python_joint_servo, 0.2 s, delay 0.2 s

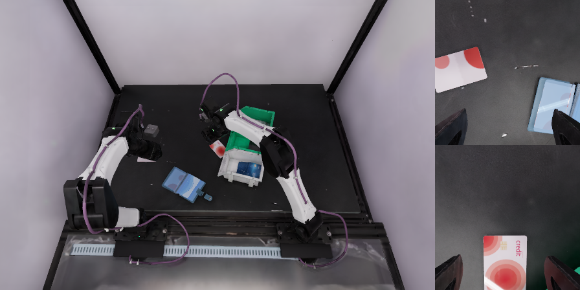R joints 41 133 113 -51 1 2, 399 39 71, 26 19 -95, 62 -78 1, 62. L joints 3 78 55 -51 11 16, 281 284 126, 29 -18 -94, -28 -96 10, 66. Camera -182 -3 965, 51 3 -86, 2 -100 -2
right.servo_j([0.722, 2.318, 1.964, -0.891, 0.019, 0.043])
right.gripper.move(0.062)
left.servo_j([0.054, 1.353, 0.962, -0.891, 0.195, 0.284])
left.gripper.move(0.066)

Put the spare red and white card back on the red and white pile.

right.servo_j([0.718, 2.337, 1.917, -0.801, 0.013, 0.032])
